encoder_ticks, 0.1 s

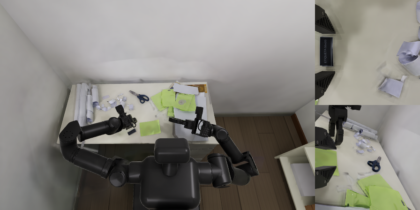R joints 1 -44 4 -136 -120 42 -36, 380 -41 143, 44 77 -45, 29 -60 -74, 34. L joints 55 112 35 -131 157 -4 63, 396 278 15, 19 9 -98, 45 -89 0, 75. Camera -126 42 1278, 48 1 -88, -1 -100 -2
2063,1542,2092,500,685,2521,1642,34,2669,3319,2441,561,3834,2001,2764,75

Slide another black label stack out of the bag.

2063,1542,2092,500,685,2521,1642,35,2686,3330,2438,567,3828,1990,2752,75
